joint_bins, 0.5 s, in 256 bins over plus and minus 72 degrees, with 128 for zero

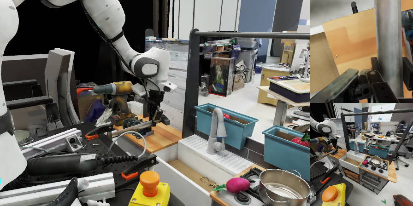R joints 40 57 -20 -94 37 141 8, 595 248 96, -8 9 -99, 19 98 7, 31. Camera 70 -558 512, 53 79 -31, 83 -56 0

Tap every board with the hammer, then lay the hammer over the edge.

123 140 131 144 124 115 116 0
